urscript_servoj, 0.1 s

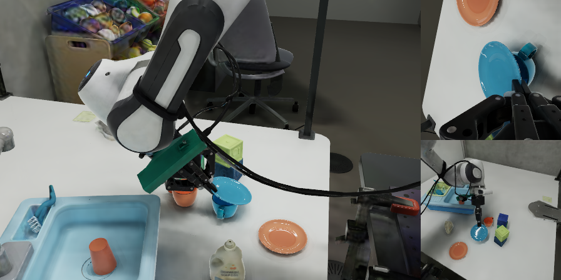R joints 5 55 -15 -94 -11 116 63, 506 -152 70, -54 -30 -79, 70 37 -61, 4. Camera 340 492 569, 22 -84 -50, -97 -25 0
servoj([0.0924, 0.9686, -0.2555, -1.6363, -0.1880, 2.0227, 1.1033])
rq_move(243)

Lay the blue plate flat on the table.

servoj([0.1437, 0.8538, -0.2854, -1.8071, -0.3055, 2.0775, 1.0617])
rq_move(255)
